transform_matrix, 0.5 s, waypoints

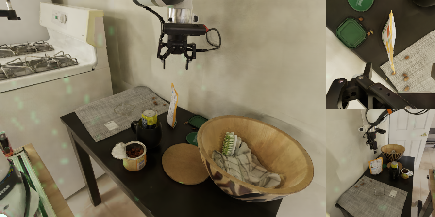R 634 34 263, -2 -3 -100, -75 66 0, 88. Camera 107 -424 514, 60 59 -54, 72 -69 4
matrix: -0.659 -0.752 -0.024 0.634 -0.751 0.660 -0.031 0.034 0.039 -0.002 -0.999 0.263; gripper: 0.088

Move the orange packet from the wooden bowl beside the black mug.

done
